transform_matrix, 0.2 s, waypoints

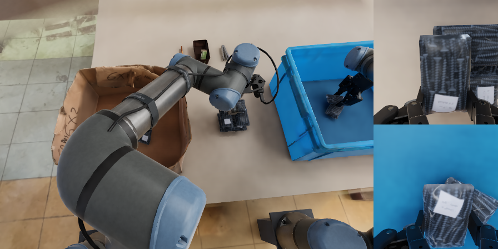R 518 -688 44, -12 19 -97, -95 27 17, 53. L 498 -167 92, -1 -5 -100, -100 1 1, 47. Camera 119 55 835, 39 -5 -92, -9 -100 2
right matrix: -0.292 -0.948 -0.124 0.518 -0.945 0.266 0.189 -0.688 -0.146 0.173 -0.974 0.044; gripper: 0.053
left matrix: -0.010 -1.000 -0.006 0.498 -0.999 0.010 -0.047 -0.167 0.048 0.006 -0.999 0.092; gripper: 0.047

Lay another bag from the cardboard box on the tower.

right matrix: -0.292 -0.948 -0.124 0.518 -0.945 0.266 0.189 -0.689 -0.146 0.172 -0.974 0.047; gripper: 0.012
left matrix: -0.010 -1.000 -0.007 0.499 -0.999 0.010 -0.047 -0.166 0.047 0.007 -0.999 0.091; gripper: 0.062
